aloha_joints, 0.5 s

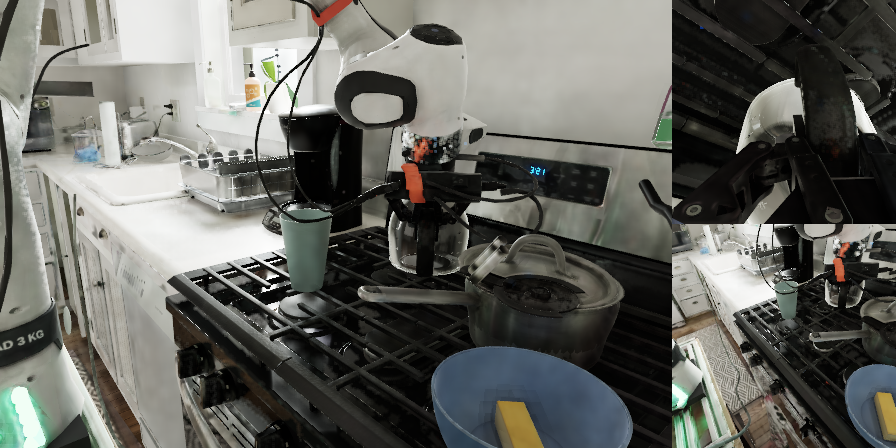R joints -11 16 0 -124 42 151 -85, 617 -77 126, 33 27 -91, -63 78 0, 30. Camera -10 -605 379, 60 75 -28, 78 -63 0
[-0.188, 0.271, 0.006, -2.171, 0.740, 2.637, -1.477, 0.34]

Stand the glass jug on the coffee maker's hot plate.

[-0.135, 0.180, 0.008, -2.189, 0.648, 2.607, -1.322, 0.00]
